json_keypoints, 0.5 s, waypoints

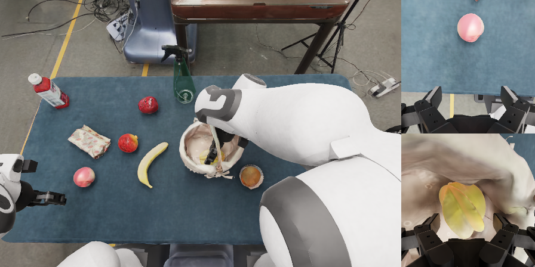R 390 -41 69, -39 36 -85, -84 24 49, 78. L 198 423 203, -1 0 -100, 6 -100 0, 85. Camera 138 -35 852, 39 4 -92, 2 -100 -3
{"right": {"points": [436.8, -84.1, 170.8, 430.5, -52.6, 45.2, 348.5, -29.1, 93.4]}, "left": {"points": [198.8, 422.9, 322.7, 201.5, 370.2, 202.8, 194.7, 475.0, 202.6]}}

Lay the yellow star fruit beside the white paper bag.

{"right": {"points": [444.4, -86.3, 167.0, 415.0, -53.9, 52.2, 371.7, -40.2, 79.3]}, "left": {"points": [198.8, 422.7, 322.9, 201.5, 370.0, 203.0, 194.7, 474.8, 202.8]}}
